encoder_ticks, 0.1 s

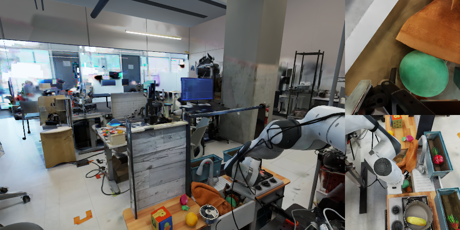R joints -22 80 5 -75 34 162 -2, 653 -199 106, 24 18 -95, 74 60 30, 77. Camera 8 585 886, 85 -47 -22, -49 -87 0
1798,2953,2106,1200,2430,3890,2023,77

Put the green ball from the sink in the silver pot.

1795,2976,2108,1227,2429,3889,2020,37
